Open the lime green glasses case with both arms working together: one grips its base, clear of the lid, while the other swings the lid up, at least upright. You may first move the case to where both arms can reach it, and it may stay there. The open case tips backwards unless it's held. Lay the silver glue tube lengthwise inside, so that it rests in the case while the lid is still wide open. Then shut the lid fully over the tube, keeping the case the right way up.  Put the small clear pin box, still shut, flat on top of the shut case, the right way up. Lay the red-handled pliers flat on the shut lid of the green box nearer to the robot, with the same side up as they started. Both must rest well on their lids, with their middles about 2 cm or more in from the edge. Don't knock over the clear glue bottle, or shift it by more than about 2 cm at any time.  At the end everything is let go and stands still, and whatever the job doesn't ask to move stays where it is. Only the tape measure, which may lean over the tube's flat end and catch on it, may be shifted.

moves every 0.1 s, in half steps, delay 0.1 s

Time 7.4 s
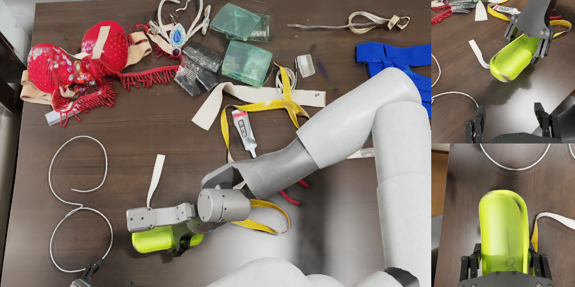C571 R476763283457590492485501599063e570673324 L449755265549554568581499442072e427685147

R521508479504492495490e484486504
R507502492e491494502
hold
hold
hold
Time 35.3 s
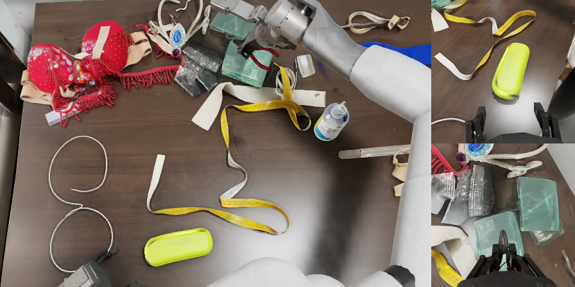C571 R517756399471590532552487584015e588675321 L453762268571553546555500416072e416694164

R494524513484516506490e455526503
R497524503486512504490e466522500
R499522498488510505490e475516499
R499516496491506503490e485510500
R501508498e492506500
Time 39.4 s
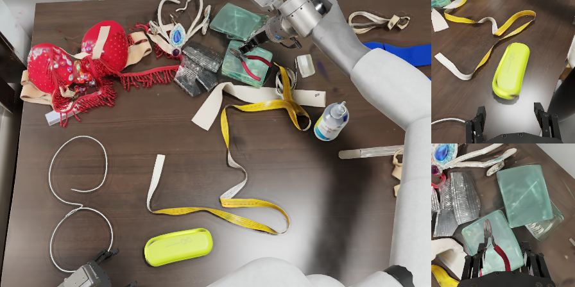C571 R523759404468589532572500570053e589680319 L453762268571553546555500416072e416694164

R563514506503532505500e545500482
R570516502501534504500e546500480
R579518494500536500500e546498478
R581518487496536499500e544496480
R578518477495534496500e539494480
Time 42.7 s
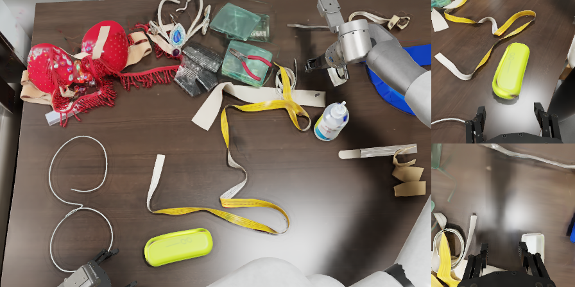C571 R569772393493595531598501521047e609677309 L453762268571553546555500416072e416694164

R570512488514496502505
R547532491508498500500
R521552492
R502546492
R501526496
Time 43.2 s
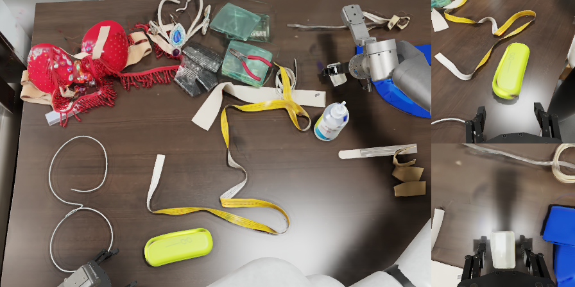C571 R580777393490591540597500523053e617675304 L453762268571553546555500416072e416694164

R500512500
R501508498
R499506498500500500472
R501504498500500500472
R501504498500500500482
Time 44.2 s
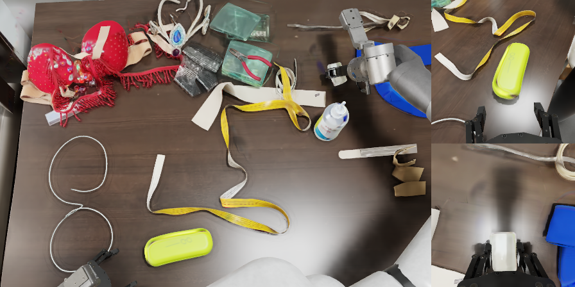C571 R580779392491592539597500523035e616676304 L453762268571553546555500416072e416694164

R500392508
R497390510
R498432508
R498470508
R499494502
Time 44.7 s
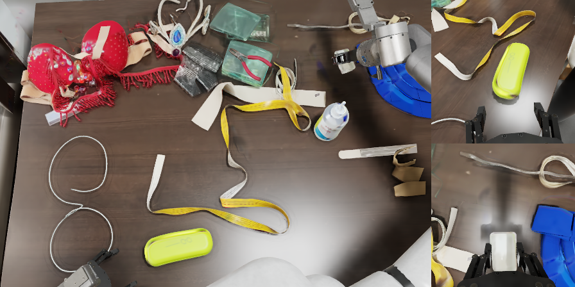C571 R580761392491592539597500523035e621669301 L453762268571553546555500416072e416694164

R501494504
R501494504
R501494504
R501496502
hold
hold
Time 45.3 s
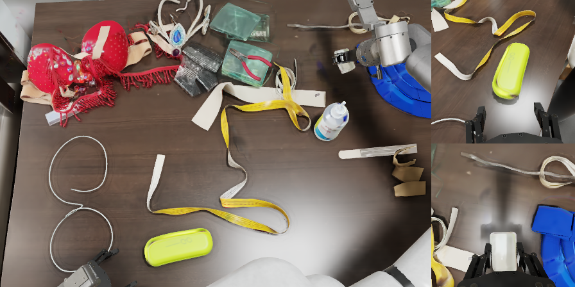C571 R580760392491592539597500523035e621669301 L453762268571553546555500416072e416694164

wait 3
R473506494499494502490e496504505
R393520472498478506490e480514519
R288532433495456509490e455524539
R199530381492434512490e428530558
R298514415495456509490e448518541
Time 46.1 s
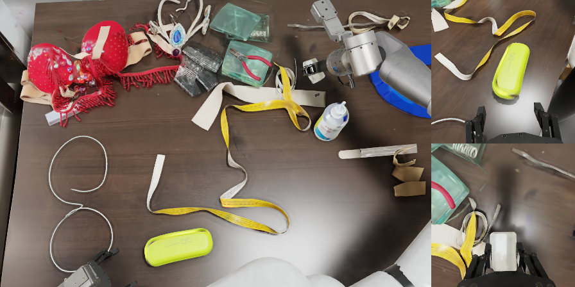C571 R553764384479592534591505542035e616671305 L453762268571553546555500416072e416694164

R283500381498448508490e434514545
R235488312502424507490e403508559
R284486335499438510490e422506546
R332478321503438505490e417492540
R335474261508418500490e386480547
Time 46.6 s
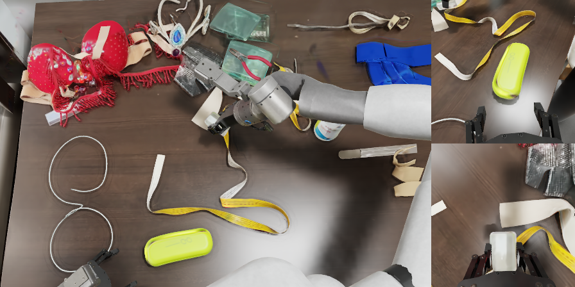C571 R499763349460590518559510580035e597674317 L453762268571553546555500416072e416694164

R370476300503436503490e411484534
R432482323506442500490e418474524
R459488296512432495490e399462522
R479488264510422495490e386454518
R515498338511442493490e414458508
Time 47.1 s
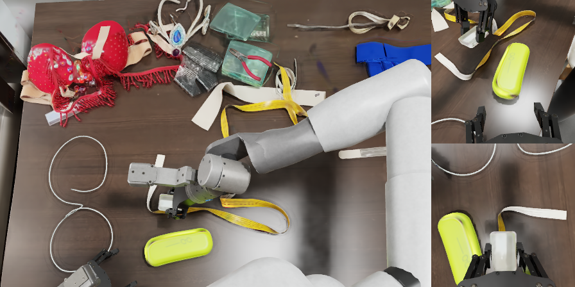C571 R475758296456590497502504600035e574668325 L453762268571553546555500416072e416694164

R521502410508466494490e448474501
R509502463502486499490e477488499
R503502490
hold
hold
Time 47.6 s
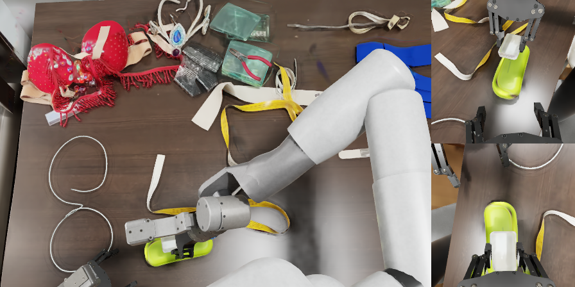C571 R477758279460591492481500598035e564663326 L453762268571553546555500416072e416694164

R501500496
R501500496
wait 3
R501530498
R501560496502498499490
R506566495
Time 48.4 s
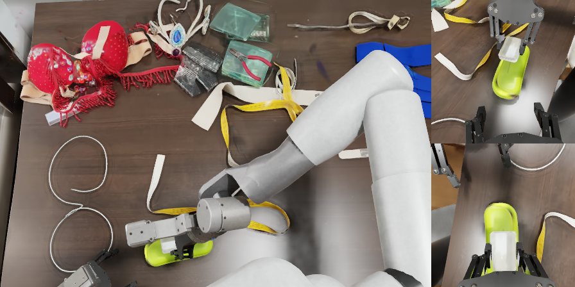C571 R477762279459591492480500598035e563664325 L453762268571553546555500416072e416694164

R503540497
R502520501
R500510500
R500510500
R500506500498500499517
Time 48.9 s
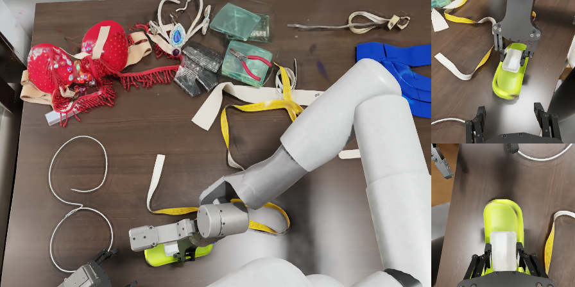C571 R477769278460591492480499598035e561668325 L453762268571553546555500416072e416694164

R499504502498500499517
R499502504500500500513
R501502504
hold
hold
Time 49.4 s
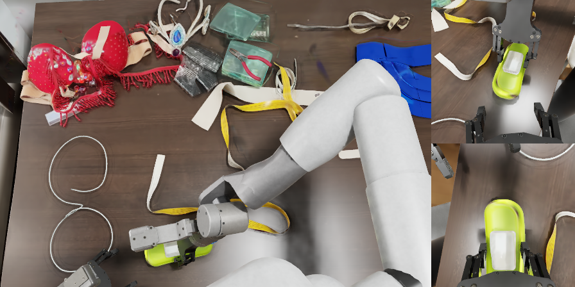C571 R477770278460591491479500598050e561667325 L453762268571553546555500416072e416694164

hold
R503460509500502500506
R508422515500502500506
R510396530501500502521
R519394541501498502518
R512434531503500503511
R500476513
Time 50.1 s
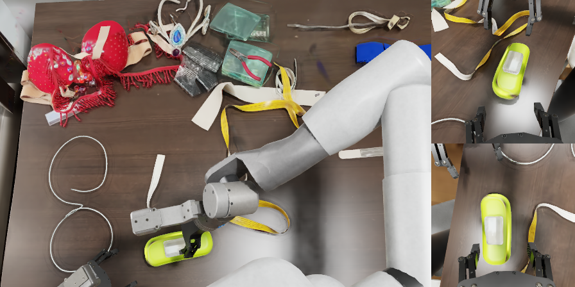C571 R481751284461591491480501598071e570657326 L453762268571553546555500416072e416694164

R501498496
hold
hold
hold
hold
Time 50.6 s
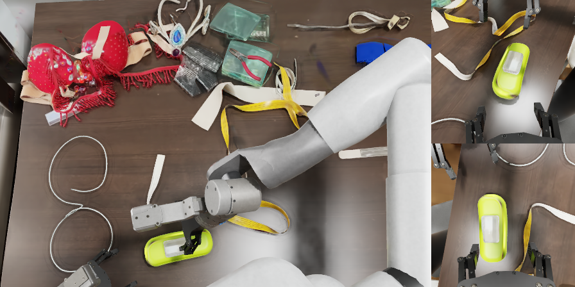C571 R481750285460591492480500598072e571655326 L453762268571553546555500416072e416694164

hold
hold
hold
hold
hold
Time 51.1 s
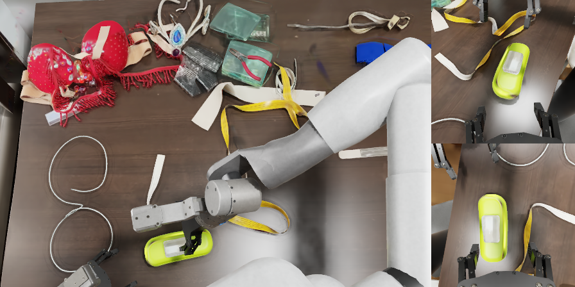C571 R481750285460591492480500598072e571655326 L453762268571553546555500416072e416694164

hold
hold
hold
hold
hold
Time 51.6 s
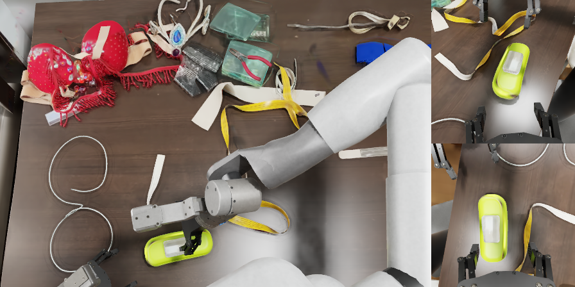C571 R481750285460591492480500598072e571655326 L453762268571553546555500416072e416694164

done
